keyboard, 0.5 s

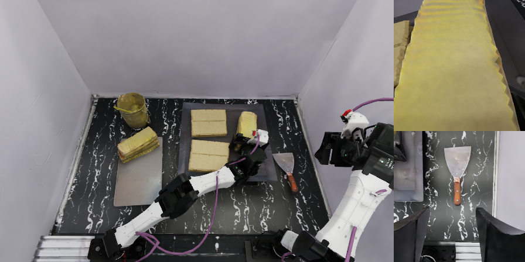R 447 657 336, 0 72 69, 100 0 -1, 59. L 237 863 511, 12 12 99, 97 20 -14, 87. Camera 985, 2 85 53, 100 -3 0

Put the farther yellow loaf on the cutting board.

L> f1 x5
